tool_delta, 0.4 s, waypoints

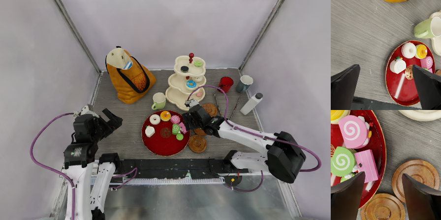R 128 768 353, -28 75 60, 91 2 40, 60. L -275 636 289, -2 60 80, 80 -47 37, 86. Camera 854, -2 87 50, 100 2 0

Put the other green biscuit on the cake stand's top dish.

R476426470473489531501 L500500500500500500500
